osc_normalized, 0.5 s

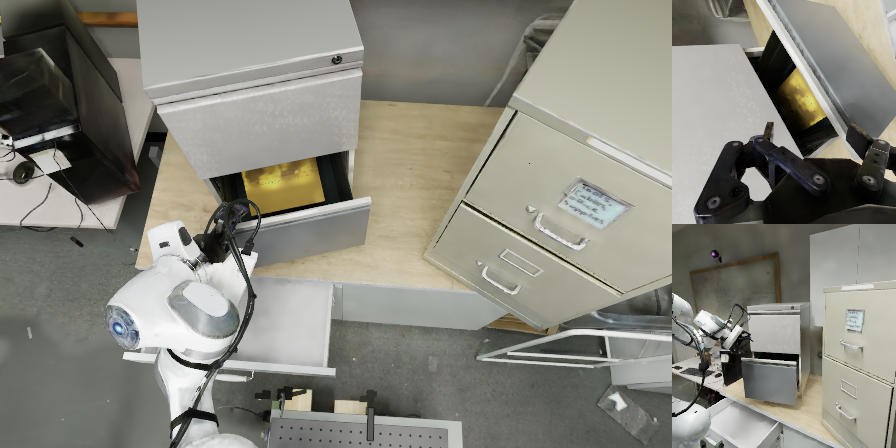R 519 172 437, 72 -23 -66, -56 36 -74, 88. Camera 196 -58 1299, 36 3 -93, 6 -100 -1

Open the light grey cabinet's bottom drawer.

[0.332, -0.114, 0.059, 0.307, 0.302, -0.375, -1.00]
